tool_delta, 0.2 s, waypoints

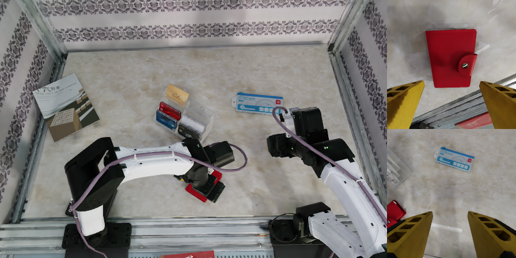R 239 796 399, -12 82 55, 98 1 19, 59. L -13 898 299, 4 100 3, 83 -1 -56, 93. Camera 942, -3 87 49, 100 4 0

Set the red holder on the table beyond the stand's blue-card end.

R500500500500500500501 L496498521502497499501
